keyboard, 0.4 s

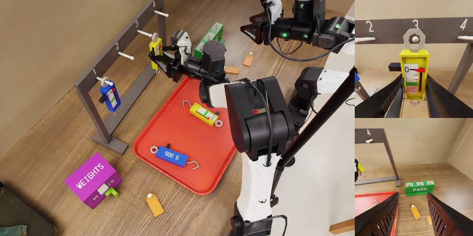R 224 550 672, -74 35 58, 61 -1 79, 55. L -58 565 557, -90 0 44, 44 0 90, 36. Camera 794, 0 86 51, 100 0 0

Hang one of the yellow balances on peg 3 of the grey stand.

L> a14 w8 x11
